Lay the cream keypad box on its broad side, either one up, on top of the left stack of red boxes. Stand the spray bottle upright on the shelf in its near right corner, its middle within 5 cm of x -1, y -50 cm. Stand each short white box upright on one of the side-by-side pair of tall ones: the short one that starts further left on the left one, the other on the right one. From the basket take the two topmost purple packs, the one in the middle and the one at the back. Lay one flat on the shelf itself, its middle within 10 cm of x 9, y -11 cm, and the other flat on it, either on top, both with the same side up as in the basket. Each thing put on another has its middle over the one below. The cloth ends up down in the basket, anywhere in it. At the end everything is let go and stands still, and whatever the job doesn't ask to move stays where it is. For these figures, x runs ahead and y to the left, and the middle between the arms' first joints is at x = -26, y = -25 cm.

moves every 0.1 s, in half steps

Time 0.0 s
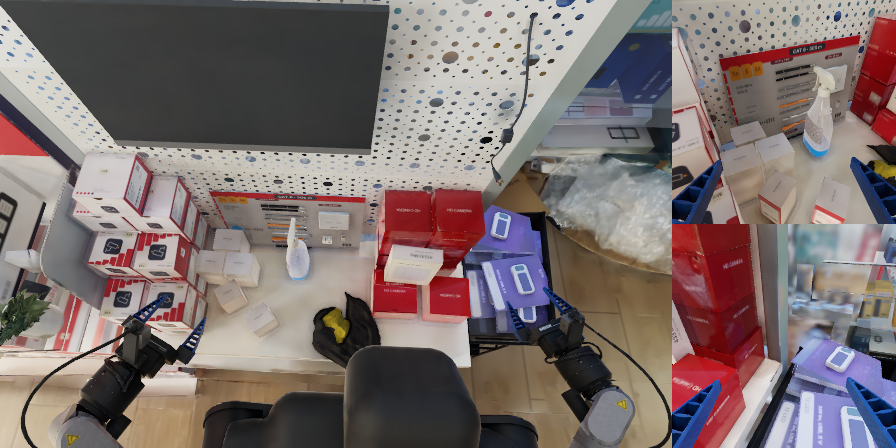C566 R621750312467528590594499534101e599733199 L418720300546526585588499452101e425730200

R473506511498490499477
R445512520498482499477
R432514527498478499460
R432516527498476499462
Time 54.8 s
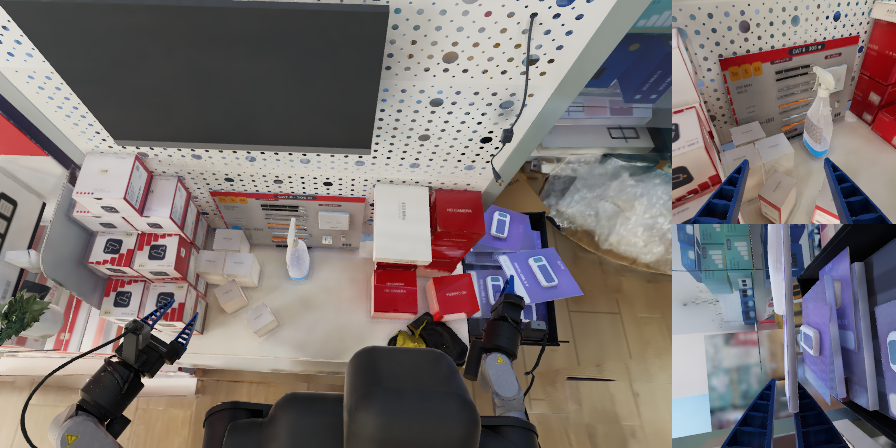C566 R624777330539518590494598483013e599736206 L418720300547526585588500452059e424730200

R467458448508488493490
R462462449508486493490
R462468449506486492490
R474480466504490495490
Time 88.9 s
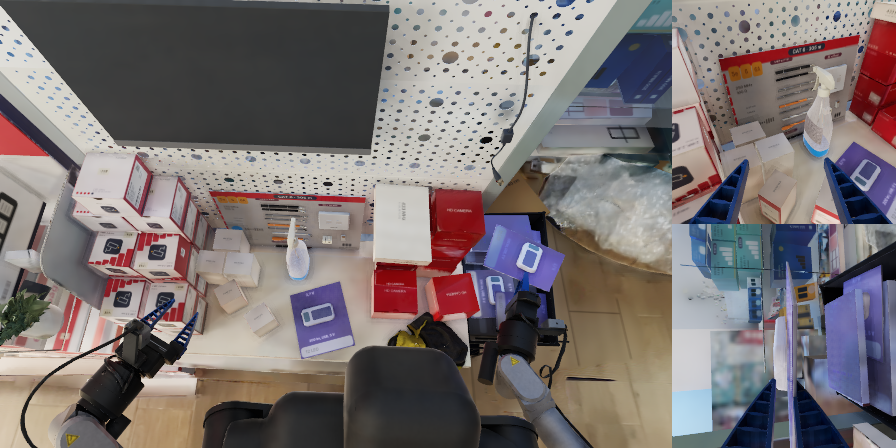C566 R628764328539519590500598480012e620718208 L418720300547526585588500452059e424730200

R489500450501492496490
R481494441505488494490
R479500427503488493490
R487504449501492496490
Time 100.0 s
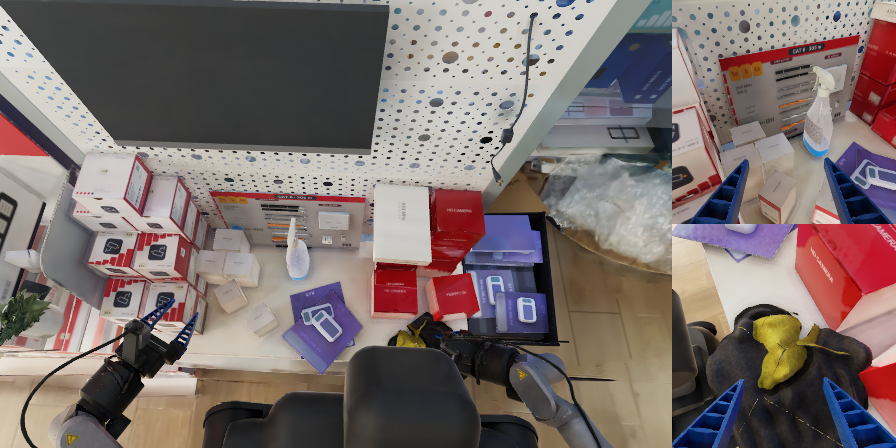C566 R565784285442577527541500591067e625708205 L418720300547526585588500452059e424730200

R474546513499500502515
R481540511502500501510
R484536507
R488534506
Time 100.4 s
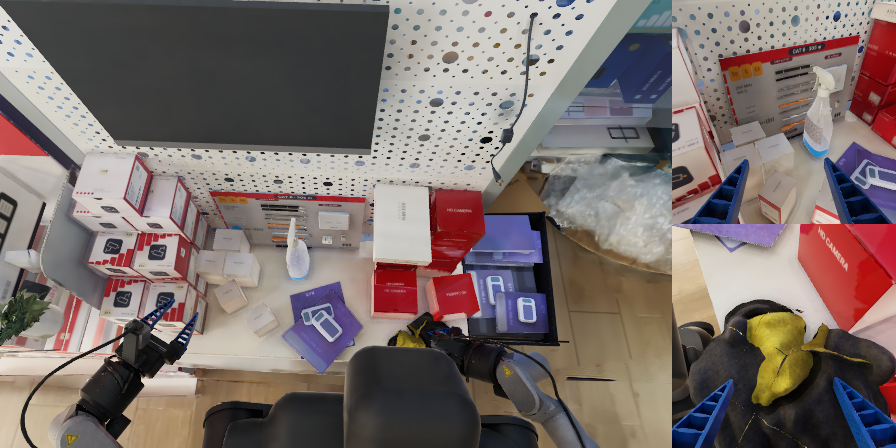C566 R561792287442577527541500591080e622715207 L418720300547526585588500452059e424730200

R489532504
R495518503500500500460
R499508502498500499460
R503506500498502499460
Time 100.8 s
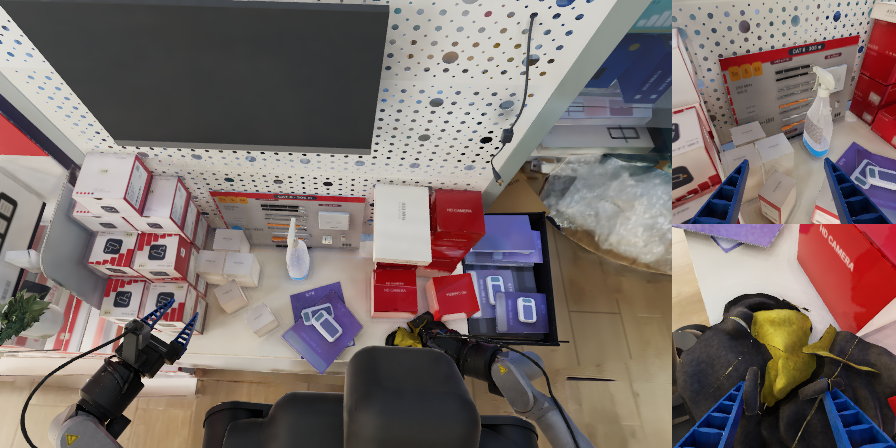C566 R560794288441576528542499591057e621717209 L418720300547526585588500452059e424730200

R505510494498500499460
R505510491498500499460
R505512491496500499460
R506512487496500499460
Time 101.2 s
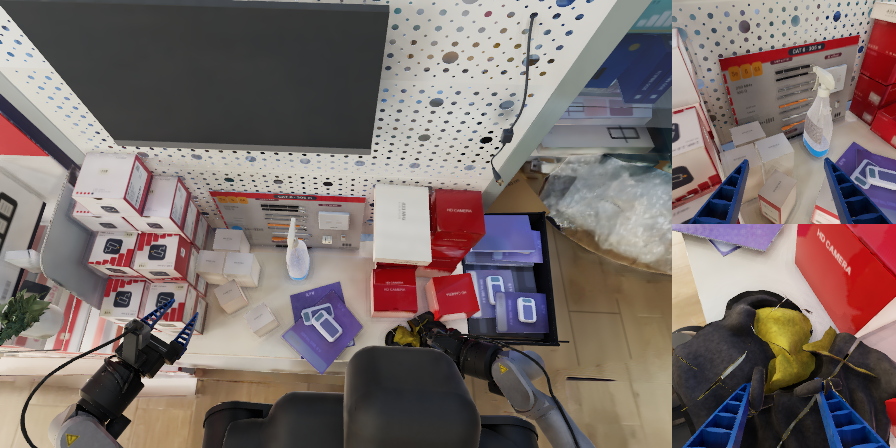C566 R560793289441575528542498591049e621717209 L418720300547526585588500452059e424730200

R506512487496500499460
R506512487497500497460
R506514487
R504494483
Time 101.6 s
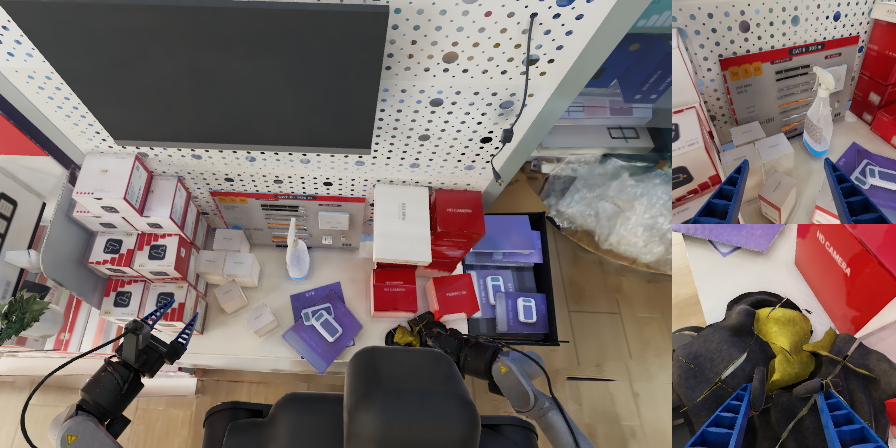C566 R560793289441575529542498591045e621717208 L418720300547526585588500452059e424730200

R502474481
R502460481496500499460
R498450490498500499470
R495450493500500500470
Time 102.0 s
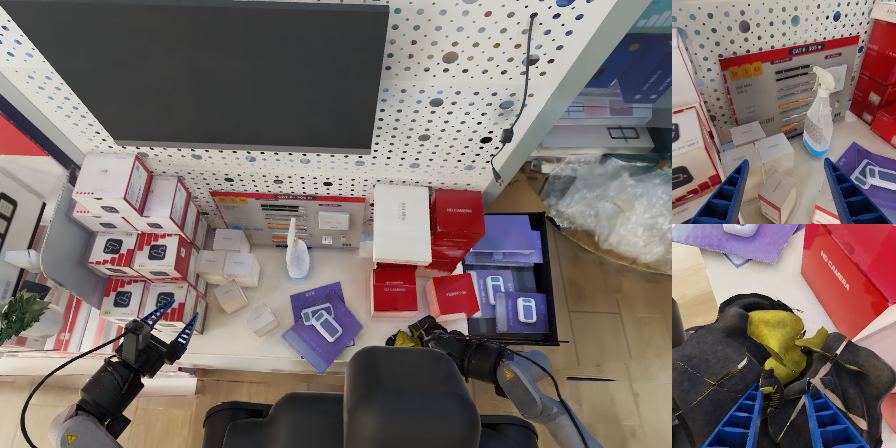C566 R560785286442577527542500591031e624712207 L418720300547526585588500452059e424730200

R495452493500498500470
R499474494
R500490497501500498472
R500500497500500500492
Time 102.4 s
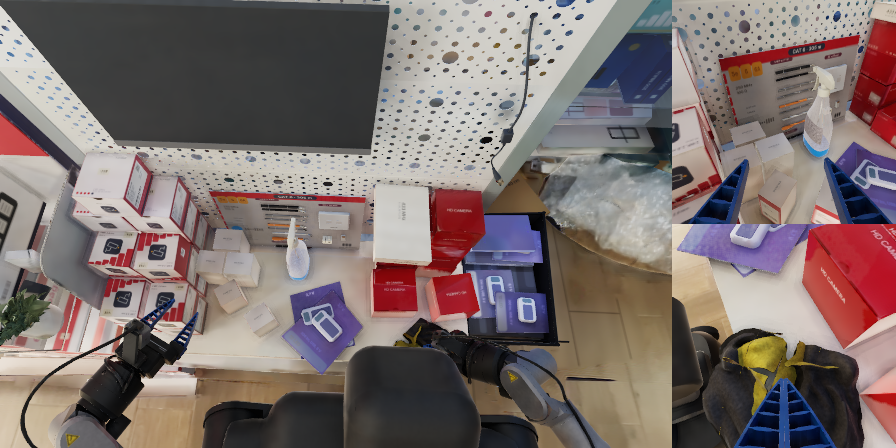C566 R559780285442577526541500591000e625709206 L418720300547526585588500452059e424730200

hold
hold
hold
hold
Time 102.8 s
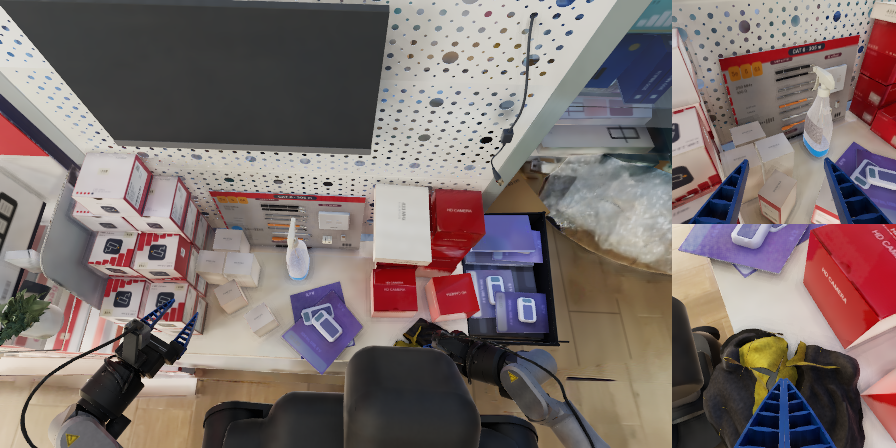C566 R559780285442577526541500591000e625709206 L418720300547526585588500452059e424730200

hold
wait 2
R502498494495508506514
R507498488490514512507
R513500477485520516509
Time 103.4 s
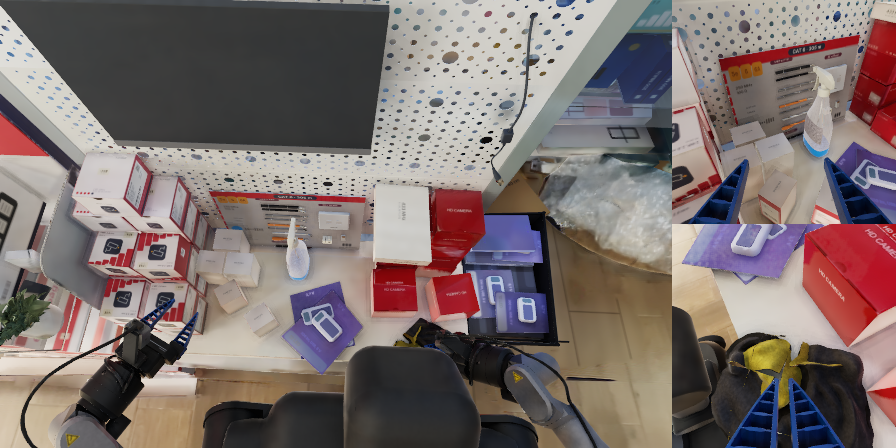C566 R560780284438574527547507588008e624708204 L418720300547526585588500452059e424730200

R517500473482524519505
R518500471481526521512
R518500471479528519508
R517500473479526519512
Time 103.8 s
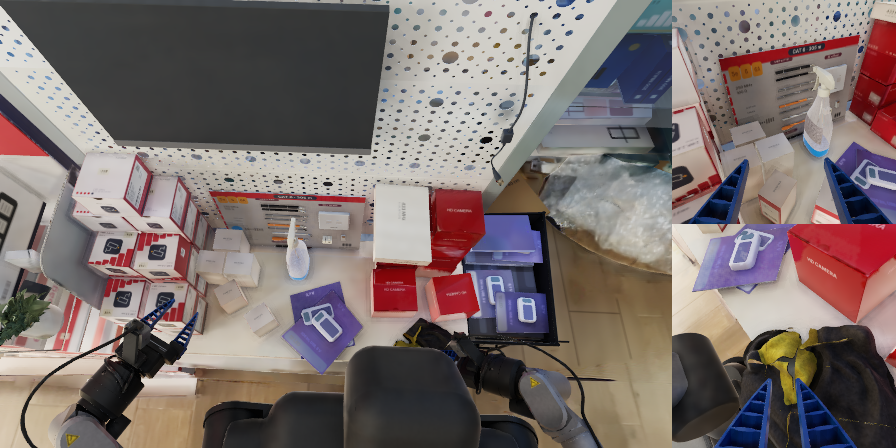C566 R563779278433568529560527576021e622706197 L418720300547526585588500452059e424730200

R517500473481526521509
R518500471481526521512
R518500468481526521508
R517502470481526521512
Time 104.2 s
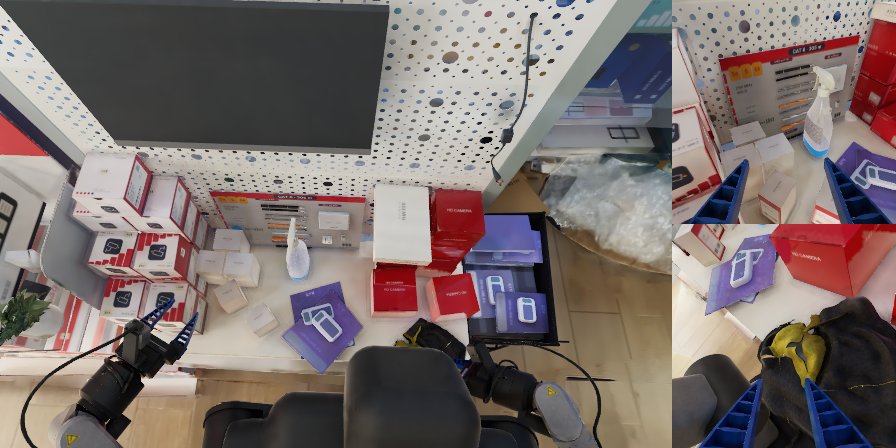C566 R566778273428561533566546559036e619705190 L418720300547526585588500452059e424730200

R515502471478526521509
R514504473478524521513
R514504473481524521509
R516506474481526521512
